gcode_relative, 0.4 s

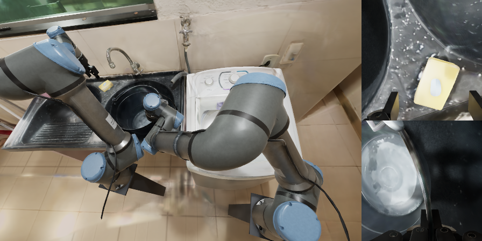R 346 285 17, 14 31 -94, -51 -79 -34, 5. L 532 745 146, 0 0 -100, 12 99 0, 69. Camera -25 -95 819, 44 23 -87, 25 -96 -13

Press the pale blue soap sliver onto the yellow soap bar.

T1 G91 G1 X0.0 Y0.1 Z-0.7 A0.0 B0.0 C0.0 S43.6
T2 G91 G1 X0.0 Y0.0 Z0.0 A0.0 B0.0 C0.0 S69.7
